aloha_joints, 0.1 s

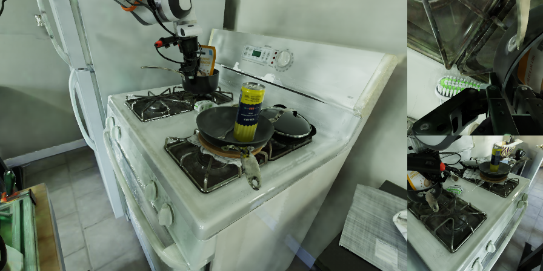R joints 24 38 2 -71 -11 112 89, 700 281 98, 12 -13 -98, 87 49 4, 15. Camera 227 -390 341, 53 66 -53, 79 -61 4
[0.411, 0.657, 0.031, -1.238, -0.199, 1.947, 1.547, 0.17]

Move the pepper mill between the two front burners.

[0.411, 0.652, 0.031, -1.239, -0.198, 1.942, 1.546, 0.25]
